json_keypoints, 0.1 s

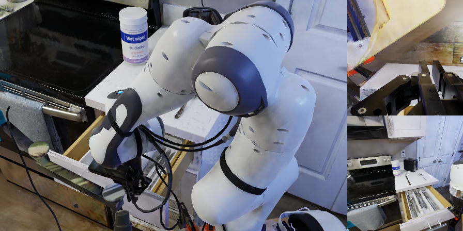R 192 252 -53, -21 -1 -98, 54 83 -13, 12. Camera -460 228 840, 74 -11 -66, -14 -99 1
{"arm": {"points": [216.8, 253.1, 64.3, 183.0, 238.2, -51.0, 200.2, 264.9, -55.1]}}

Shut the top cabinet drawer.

{"arm": {"points": [245.0, 251.4, 36.0, 207.6, 234.6, -77.9, 224.9, 261.0, -83.0]}}
